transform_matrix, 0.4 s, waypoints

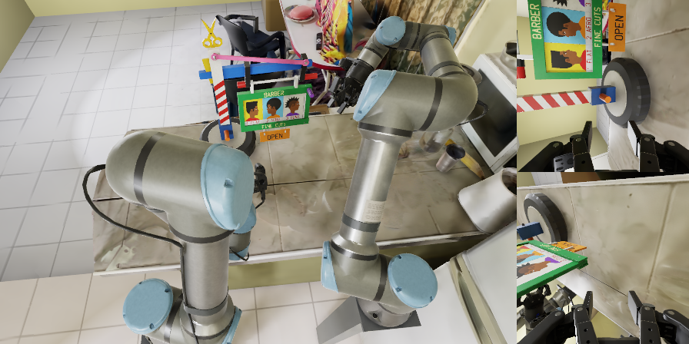R 632 -282 159, -44 58 -69, -5 -78 -62, 50. L 440 110 165, 91 8 -41, -41 -3 -91, 50. Camera -155 49 945, 56 -3 -83, -9 -100 -3
right matrix: 0.898 -0.051 -0.437 0.632 0.236 -0.782 0.576 -0.282 -0.371 -0.621 -0.690 0.159; gripper: 0.050
left matrix: 0.086 -0.408 0.909 0.440 -0.996 -0.033 0.080 0.110 -0.003 -0.912 -0.409 0.165; gripper: 0.050

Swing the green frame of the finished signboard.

right matrix: 0.899 -0.050 -0.436 0.632 0.236 -0.783 0.575 -0.289 -0.370 -0.620 -0.692 0.163
left matrix: 0.086 -0.408 0.909 0.440 -0.996 -0.032 0.080 0.110 -0.003 -0.913 -0.409 0.165
